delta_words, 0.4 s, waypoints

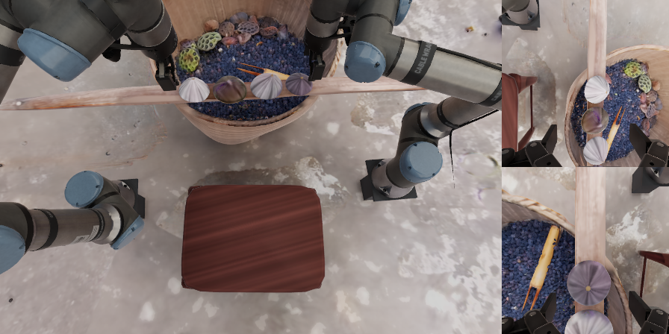R 169 758 541, 0 100 0, 8 0 -100, 87. L -181 577 419, -2 97 23, -8 -24 97, 87. Camera 1282, -1 96 29, 100 1 0

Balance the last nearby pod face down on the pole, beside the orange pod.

R right 76 up 57 away 7 tipaway 0 open 1 L right 0 open 1
